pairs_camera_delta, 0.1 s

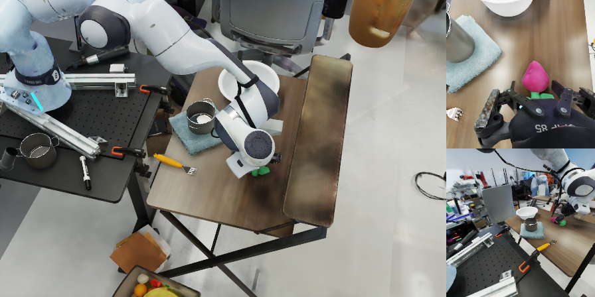R 102 29 1432, 5 10 99, 98 16 -6, 86. Camera 1220, 1 -57 -83

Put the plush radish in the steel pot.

position x=+9 y=+1 z=+5 rotation rx=-0.5 ry=+1.9 rz=+0.1 grip=-1
